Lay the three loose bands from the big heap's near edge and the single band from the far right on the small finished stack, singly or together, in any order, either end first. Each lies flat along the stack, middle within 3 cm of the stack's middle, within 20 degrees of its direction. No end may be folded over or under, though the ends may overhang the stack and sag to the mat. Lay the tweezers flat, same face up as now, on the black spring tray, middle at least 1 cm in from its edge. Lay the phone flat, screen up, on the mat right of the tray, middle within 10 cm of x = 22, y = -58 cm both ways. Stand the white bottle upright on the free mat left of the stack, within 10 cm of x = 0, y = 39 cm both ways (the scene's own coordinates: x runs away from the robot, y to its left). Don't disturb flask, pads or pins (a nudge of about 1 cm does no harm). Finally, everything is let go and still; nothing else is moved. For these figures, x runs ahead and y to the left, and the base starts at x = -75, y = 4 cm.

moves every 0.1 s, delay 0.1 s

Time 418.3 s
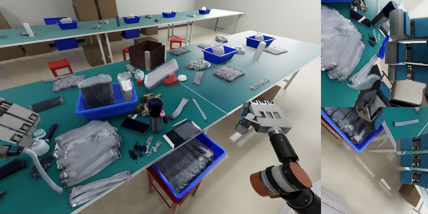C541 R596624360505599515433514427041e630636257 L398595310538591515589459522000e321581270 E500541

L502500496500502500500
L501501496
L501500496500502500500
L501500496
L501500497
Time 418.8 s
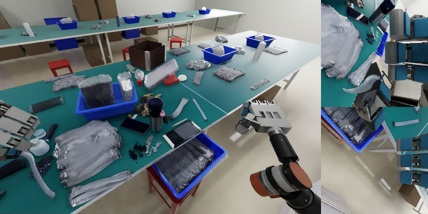C541 R596624360505599515433514427041e630636257 L399595308539591514589459519000e321581270 E500541

L501501497500501500500
L501501498
L501500498500501500500
L501500498
L501500498500501500500
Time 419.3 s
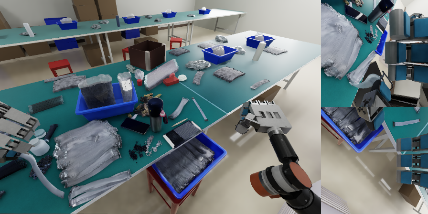C541 R596624360505599515433514427041e630636257 L400595307539591513590459517000e321581270 E500541

L500500498500502500500
L501500498
L501500498
L500501497
L501501498500501500500
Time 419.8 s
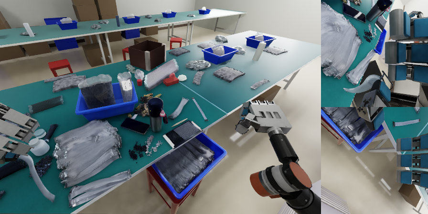C541 R596624360505599515433514427041e630636257 L400595305539591512590459516000e321582270 E500541

L501500498
L501500498
hold
hold
hold
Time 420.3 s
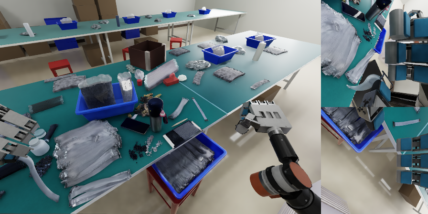C541 R596624360505599515433514427041e630636257 L400595304539591512590459515000e321581270 E500541

hold
hold
hold
hold
hold
